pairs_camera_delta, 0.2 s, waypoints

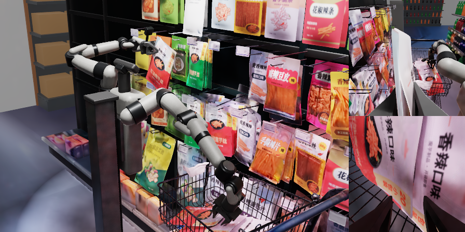R 173 405 1553, -34 72 61, 73 61 -32, 38. L -83 -343 2082, 62 33 -71, -78 21 -59, 14. Base. Camera 1768, 0 -94 -34

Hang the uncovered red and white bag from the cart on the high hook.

R: position x=-5 y=+8 z=+6 rotation rx=-0.1 ry=-0.4 rz=+0.1 grip=+1 | L: position x=+0 y=+0 z=+0 rotation rx=+0.1 ry=+0.1 rz=+0.0 grip=-14
